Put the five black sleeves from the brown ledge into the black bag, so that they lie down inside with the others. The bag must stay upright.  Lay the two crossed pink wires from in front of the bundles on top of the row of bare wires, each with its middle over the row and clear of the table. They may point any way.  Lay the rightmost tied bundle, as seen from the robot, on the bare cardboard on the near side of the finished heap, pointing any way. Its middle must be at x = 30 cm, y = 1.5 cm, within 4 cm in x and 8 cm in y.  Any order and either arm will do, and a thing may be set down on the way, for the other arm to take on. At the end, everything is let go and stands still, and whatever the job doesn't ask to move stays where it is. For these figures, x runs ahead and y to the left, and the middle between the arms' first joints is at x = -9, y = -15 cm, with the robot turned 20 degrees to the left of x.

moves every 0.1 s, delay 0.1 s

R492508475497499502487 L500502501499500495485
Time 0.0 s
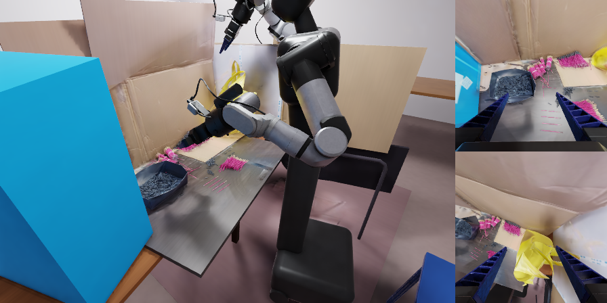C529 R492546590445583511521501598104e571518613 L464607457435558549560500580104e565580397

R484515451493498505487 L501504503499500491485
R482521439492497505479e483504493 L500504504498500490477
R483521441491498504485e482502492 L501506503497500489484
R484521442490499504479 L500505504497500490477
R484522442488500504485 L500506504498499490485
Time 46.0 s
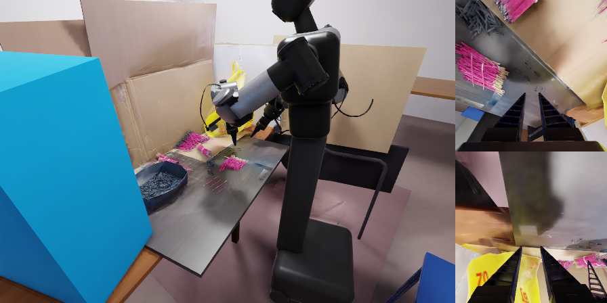C529 R535654565457588518463501407040e634589563 L511651534514599504482499598030e504576467

L513511515
L503504503e499496504
L498501498e496495500
L497501498
hold
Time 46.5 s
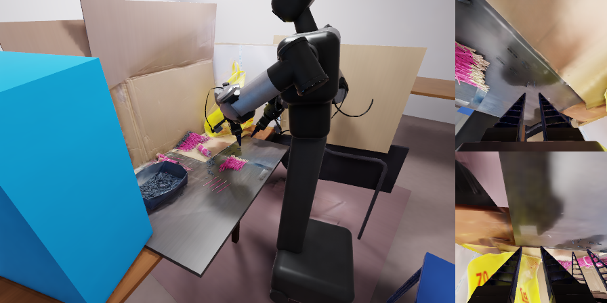C529 R535654565457588518463501407040e634589563 L516654540517598504482499598030e507576474

hold
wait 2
L499507498500506500500
L498513497500513500500
L499514498499510500500
L499512500499505500500
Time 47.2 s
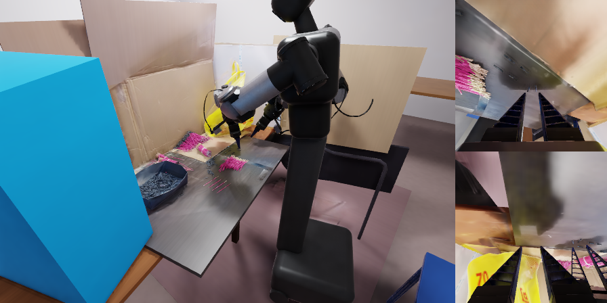C529 R535654565457588518463501407040e634589563 L515658539517599502492500600030e508576475

L500509500
L500506500e497496501
L501503500501500500494e496496500
L498502498500500501494
L498502498500500501488
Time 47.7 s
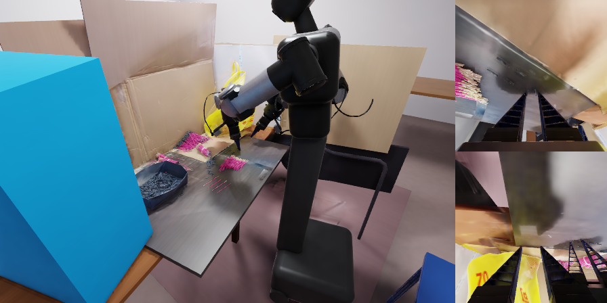C529 R535654565457588518463501407040e634589563 L515660540518598501495499600026e508575477

L498502499500500500488
L499501498500500500488
L499501499500500500491
L499501499500500500493
L499501499500500500495
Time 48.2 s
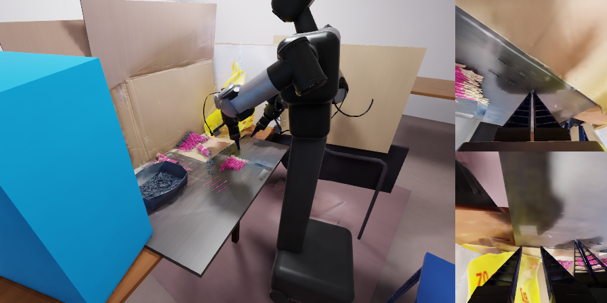C529 R535654565457588518463501407040e634589563 L515660539518598501496499600006e508575477

L499501500500500501495
L499501500500500501495
L499501499500500500495
L494486498500500500504
L489471497
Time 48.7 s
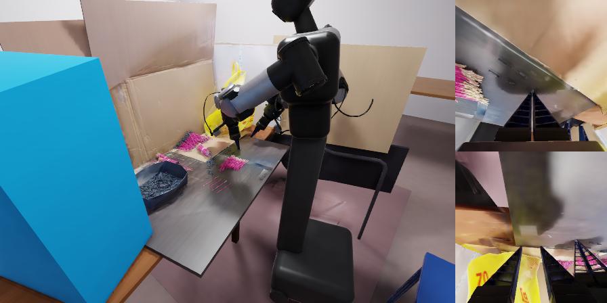C529 R535654565457588518463501407040e634589563 L515660539517598501496500600005e507575476

L491477501
L498492502
hold
hold
L484489478499500504507
L467478456499500509500
